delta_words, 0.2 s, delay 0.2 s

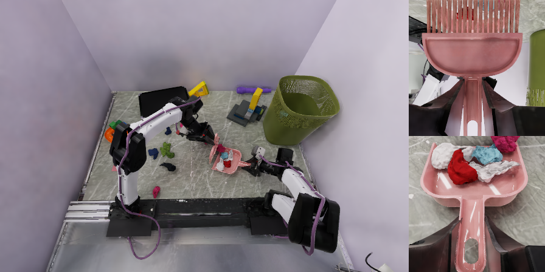R 215 802 319, -82 40 40, 44 -1 90, 26. L 52 694 392, 56 80 -22, 38 0 93, 22. Camera 858, 2 86 52, 100 -2 0

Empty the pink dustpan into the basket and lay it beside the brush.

R right 0 close 26 L left 17 up 12 away 5 tipaway 1 cw 2 close 22
